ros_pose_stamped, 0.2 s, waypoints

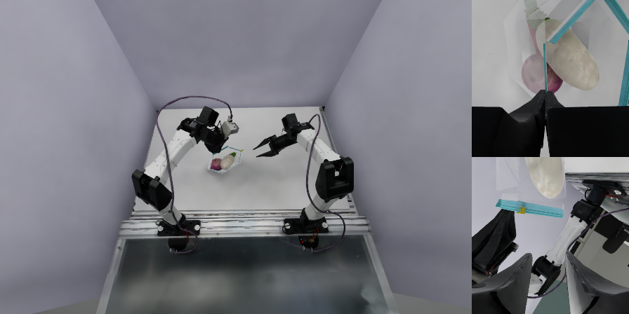R 296 -78 218, -3 83 -56, -79 -37 -49, 34. L 312 101 217, 25 -43 -87, -85 -52 1, 1. Camera -152 13 951, 50 1 -87, -1 -100 -2
right_pose: {position: {x: 0.2957, y: -0.0783, z: 0.2184}, orientation: {x: -0.798, y: 0.381, z: 0.218, w: 0.414}}
right_gripper: {position: 0.0340}
left_pose: {position: {x: 0.3123, y: 0.1013, z: 0.2174}, orientation: {x: 0.844, y: -0.471, z: 0.222, w: 0.130}}
left_gripper: {position: 0.0014}

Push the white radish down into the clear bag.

right_pose: {position: {x: 0.2727, y: -0.0683, z: 0.2302}, orientation: {x: -0.821, y: 0.395, z: 0.146, w: 0.384}}
right_gripper: {position: 0.0334}
left_pose: {position: {x: 0.3189, y: 0.1020, z: 0.2124}, orientation: {x: 0.869, y: -0.427, z: 0.201, w: 0.150}}
left_gripper: {position: 0.0000}
